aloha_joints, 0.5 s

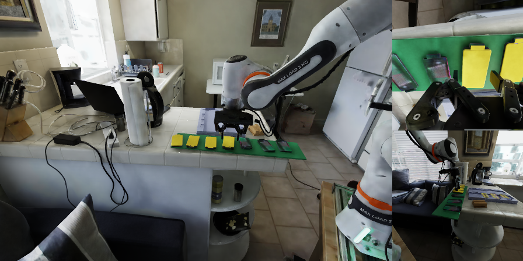R joints 10 -2 -6 -133 -16 133 82, 518 -1 50, 7 -19 -98, 93 38 -1, 62. Camera 225 698 460, 50 -74 -45, -83 -56 1
[0.178, -0.028, -0.107, -2.315, -0.285, 2.313, 1.438, 0.71]

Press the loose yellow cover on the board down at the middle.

[0.141, 0.025, -0.145, -2.223, -0.006, 2.235, 1.160, 0.00]
